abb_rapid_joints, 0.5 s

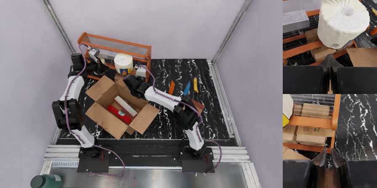R joints 51 120 101 -24 52 38, 424 28 168, 89 -15 -43, -17 -99 -1, 6. L joints 8 101 83 -10 51 10, 483 246 245, 66 -69 -29, -66 -72 20, 0. Camera -159 2 975, 51 3 -86, 1 -100 -2
T_ROB_R: MoveAbsJ [50.8,120.2,100.7,-24.3,51.5,37.6], vmax, fine, tool0;
T_ROB_R: g_MoveTo 6.1;
T_ROB_L: MoveAbsJ [7.8,100.9,83.2,-9.8,50.6,9.7], vmax, fine, tool0;
T_ROB_L: g_MoveTo 0.0;

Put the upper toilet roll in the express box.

T_ROB_R: MoveAbsJ [50.2,120.4,101.0,-23.4,53.8,37.0], vmax, fine, tool0;
T_ROB_R: g_MoveTo 5.5;
T_ROB_L: MoveAbsJ [8.1,100.7,84.9,-6.2,52.5,10.9], vmax, fine, tool0;
